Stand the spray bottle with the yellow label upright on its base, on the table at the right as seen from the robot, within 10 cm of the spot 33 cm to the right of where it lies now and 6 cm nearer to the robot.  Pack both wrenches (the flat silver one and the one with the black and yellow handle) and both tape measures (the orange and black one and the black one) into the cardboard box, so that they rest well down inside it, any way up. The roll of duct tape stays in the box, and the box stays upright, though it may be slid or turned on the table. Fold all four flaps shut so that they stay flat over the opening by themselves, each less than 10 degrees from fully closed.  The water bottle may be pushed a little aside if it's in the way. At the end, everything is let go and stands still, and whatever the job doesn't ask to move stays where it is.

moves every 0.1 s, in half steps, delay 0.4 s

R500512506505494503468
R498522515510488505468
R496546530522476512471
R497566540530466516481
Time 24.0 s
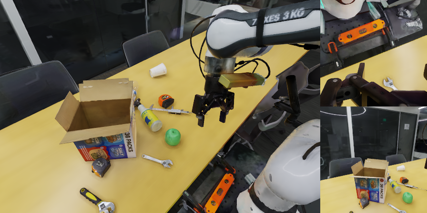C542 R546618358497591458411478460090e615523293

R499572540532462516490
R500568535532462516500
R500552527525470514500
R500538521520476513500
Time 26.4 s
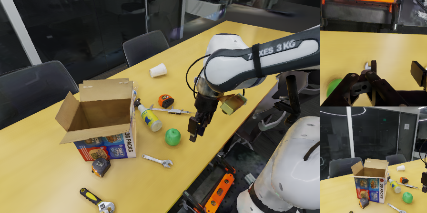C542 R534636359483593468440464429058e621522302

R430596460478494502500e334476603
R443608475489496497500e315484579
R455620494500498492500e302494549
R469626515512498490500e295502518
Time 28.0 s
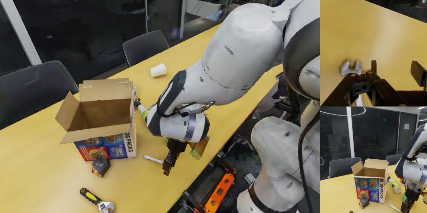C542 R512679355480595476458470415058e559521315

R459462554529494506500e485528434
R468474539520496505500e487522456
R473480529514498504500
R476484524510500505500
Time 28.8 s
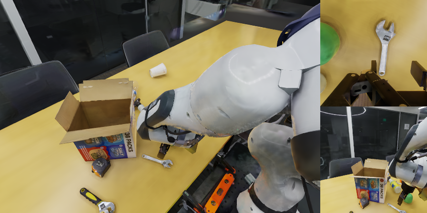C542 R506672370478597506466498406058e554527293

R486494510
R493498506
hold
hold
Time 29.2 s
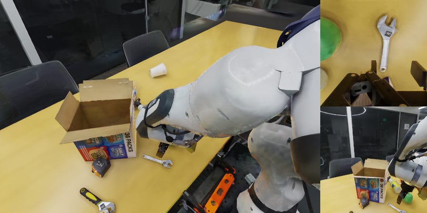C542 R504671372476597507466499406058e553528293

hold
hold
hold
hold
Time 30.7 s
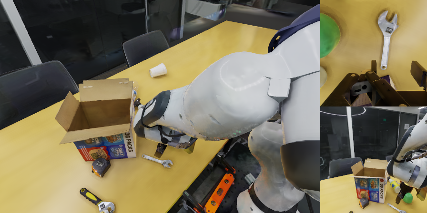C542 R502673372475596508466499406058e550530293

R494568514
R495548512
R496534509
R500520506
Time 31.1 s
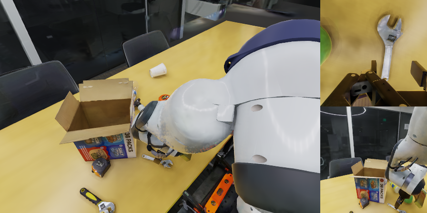C542 R501685372474596508465498406058e539538293

R501512504
R503508503
R502506501
R502506501
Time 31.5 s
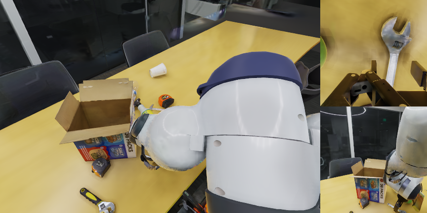C542 R500692373475596509465500406058e532546290

R502504501
R502502501
hold
hold
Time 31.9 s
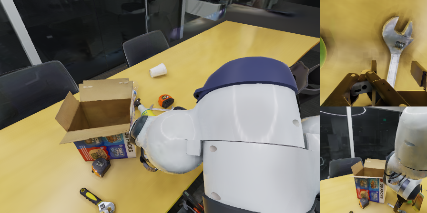C542 R500693373475596509466500406058e531547290

hold
hold
hold
R500498500500500500460
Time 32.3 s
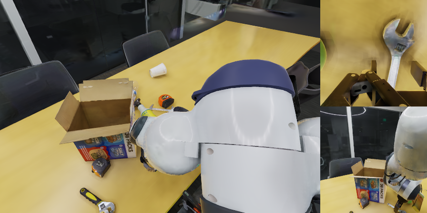C542 R500694374476597509466500406058e531548290

R500498500500500500460
R500498500500500500460
R500498500500500500460
R500498500500500500464
R499498498500500500474
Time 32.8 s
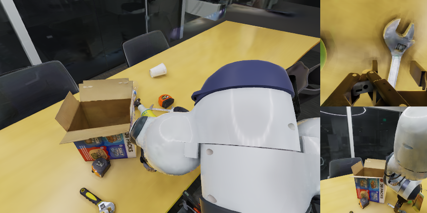C542 R500694374476597509466500406050e531548290

R499500498500500500484
R501500498500500500485
R501500498500500500485
R502500499500500500485
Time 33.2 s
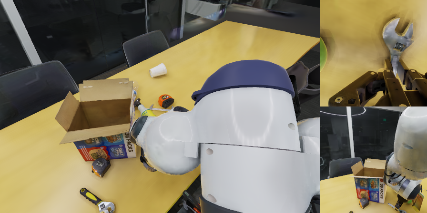C542 R500693374475597509466500406015e531548290

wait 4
R506480498
R510460497
R519414488
R526376476497500497490
R532342461494500495490
R536328444491498496490
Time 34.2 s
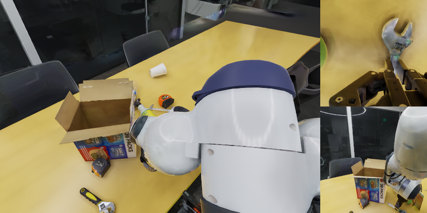C542 R500693374475596509466500406015e532547289

R542328429486496496490e721414436
R551330425485496492490e700488371
R550316429490494486490e674548326
R543292440497494484490e649588304
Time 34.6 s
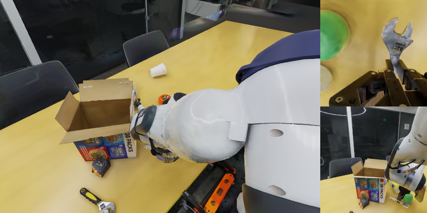C542 R503674376479597513468506405015e545537286

R531274456505494482490e617608316
R522276467511494482490
R503290480513494480490
R483304490510494478490
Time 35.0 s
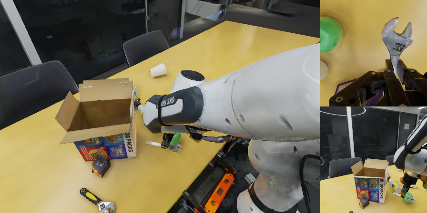C542 R508654367481598501473495404015e569528279

R439330512506494477490
R401352531502494477490
R368392561498496478490
R341426582493496477490
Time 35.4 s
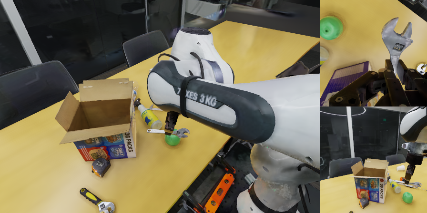C542 R510623360487599500480498402015e582539260

R326460596492494479490
R318476603489494482490e375420722
R318484603488494487490e384444723
R360478576492496494490
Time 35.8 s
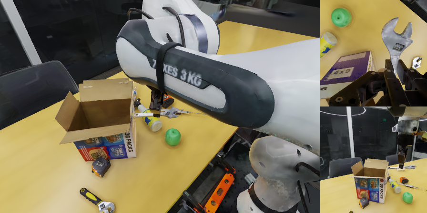C542 R499603361497600504486504401015e575537264

R370472567493498498490
R402466543
R391476548498498494490
R382488559500498492490
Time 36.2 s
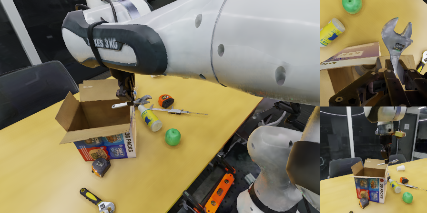C542 R477605376508600502490502401015e556529287

R382496566501498489490
R389504568503500489490
R412510555504500486490
R429512542505500488490
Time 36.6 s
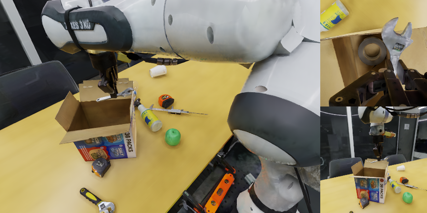C542 R461604384508600498493499400015e545530304

R451508525505500490490
R466502512504500493490
R478498504
R484496503
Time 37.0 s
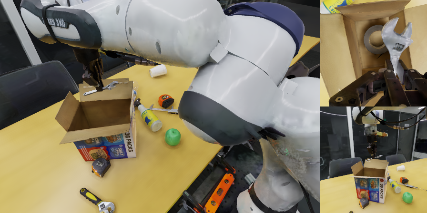C542 R448605393510599497495497400015e532539316

R488496501
R490498503
R492500502
R494502502
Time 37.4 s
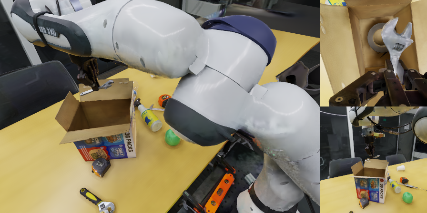C542 R444606395513599499496499400015e527544320

hold
hold
hold
hold
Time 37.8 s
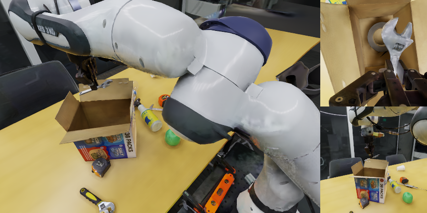C542 R443605395514599498496499400015e527545321

hold
hold
hold
hold
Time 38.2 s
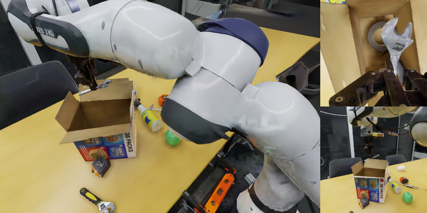C542 R442605395514599499495500400015e526546322

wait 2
R504518501
R504538501
R506580500
R502616501
R501642502
R501652502
R502648501
R505638503502498506490
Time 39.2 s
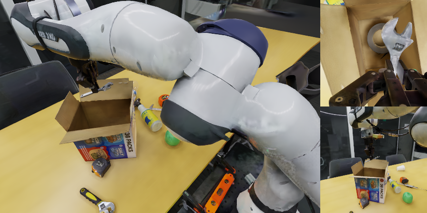C542 R444610395515599498494499400015e525547321

R507626502500498506490
R509616502500498506490
R509612502500496508490
R507610502502496508490
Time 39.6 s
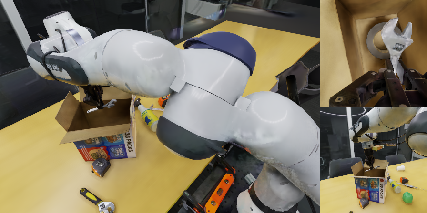C542 R444632395517599498493500400015e522551317

R509610504502496506490
R509610504502496506490
R508600506502496506490
R507590508502496506490
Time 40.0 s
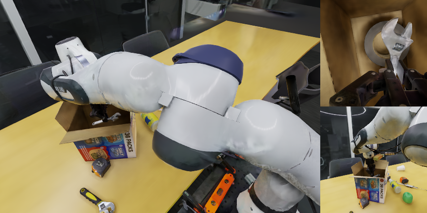C542 R445650394517599498492499400015e519556315

R505564511502496506490
R502544514502498508490
R500522515502498508518
R500510513502498508518
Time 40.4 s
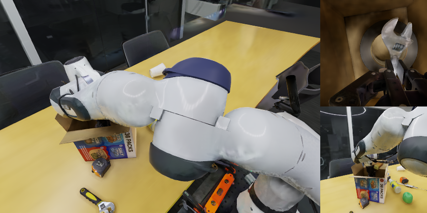C542 R447666393517599497493499400015e517561314

R499504511502496508518
R499504511500496508510
R501504510500496506500
R500504508500498506500
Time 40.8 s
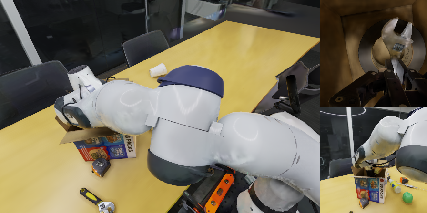C542 R447672393517599498492499400018e515564314

R502504508
R504504505
hold
hold
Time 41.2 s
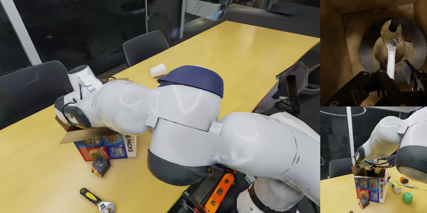C542 R447672394516599499493500400033e515564314

R499496498
R499496496
R499496496
R499496496
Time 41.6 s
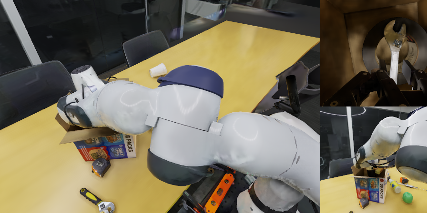C542 R447673395514599499494500400033e515564314

R501498496
hold
hold
hold
hold
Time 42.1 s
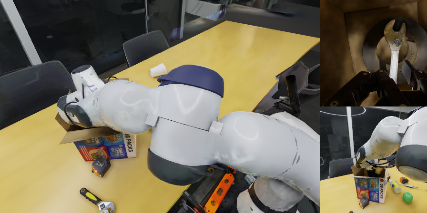C542 R447673395514599499494500400033e515564314

hold
hold
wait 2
R499480502
R499460502
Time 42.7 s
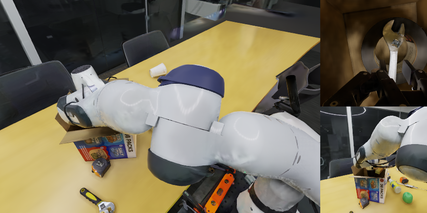C542 R447673394514599498494499400033e516563314

R495416504
R497378503
R496348501
R496334499
R494332500
R494336500503502495500
R494338500502502493500
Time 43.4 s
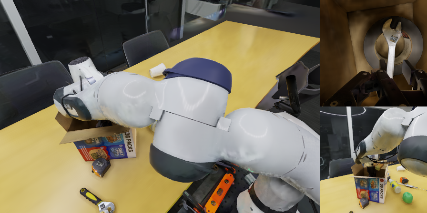C542 R446662395512599499494499400033e518559314

R493340498504502493500
R496360466506482492533
R500380435510462491533
R508424398514438490531
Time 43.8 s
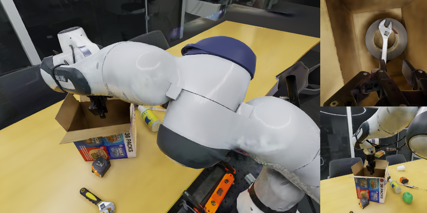C542 R445638395511599497496498400033e523550314

R515458373516424489522
R523488364514416492513
R526502367515414494500
R529510377513412496500e599444419
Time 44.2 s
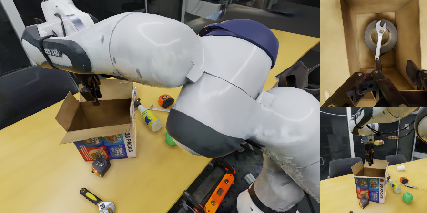C542 R443617390511599500507500400049e529543313

R529512385512412499500e604444436
R527516394510412499500
R523522402510412499500
R519530409510412499500
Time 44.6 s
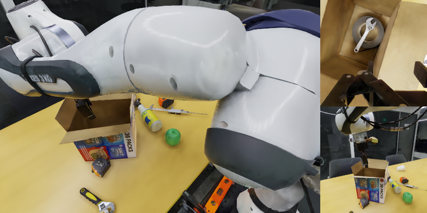C542 R444614369513598513547505412066e539536299

R515534416510412499500
R511542424509410502500
R507546431509410502500
R503554439507412502500
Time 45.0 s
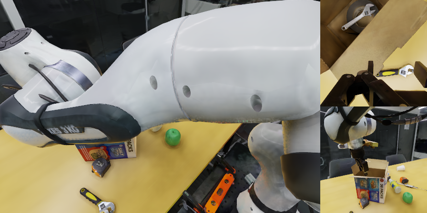C542 R448619350507597523582507443066e552530290

R498560444506412500500
R495568454507412502500
R490576457507412502500
R487588464507412502500e479500521
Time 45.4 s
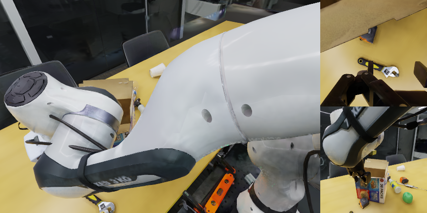C542 R451629337497595530599507486066e562525289

R483594472509412502500
R481596485509416502500
R479596492509420502500
R477582500509432502500
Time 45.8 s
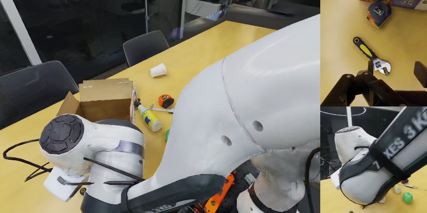C542 R453643327485594529595505532066e564524292

R478572509509444502500
R477556515509458502500
R478544517507470502500
R479526521504484501500
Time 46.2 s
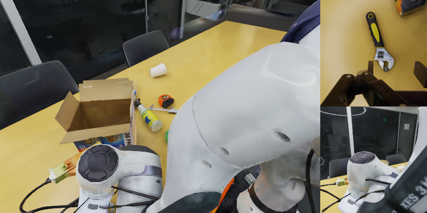C542 R454660321474594523571502570066e558525294

R481514522504494501500
R482506524
R481504522
R481504522
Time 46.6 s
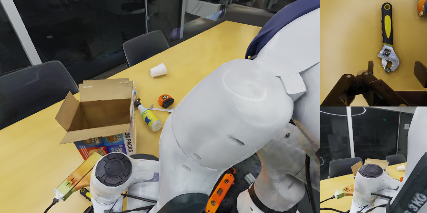C542 R454669319469593518553501585066e551528297

R482504524
R481504522
R484504517
R488504510
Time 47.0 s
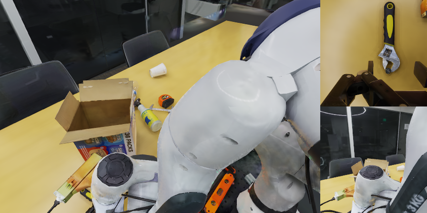C542 R453670319469593518551501586066e550528297

R492502502
hold
hold
R503498497
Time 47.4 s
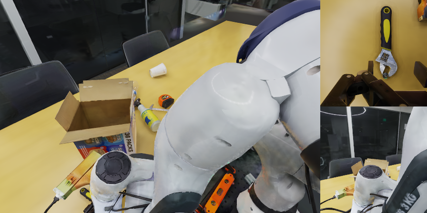C542 R452670321468593519551500586066e549529297

R503498497
R503498497
R504498499
R504498499
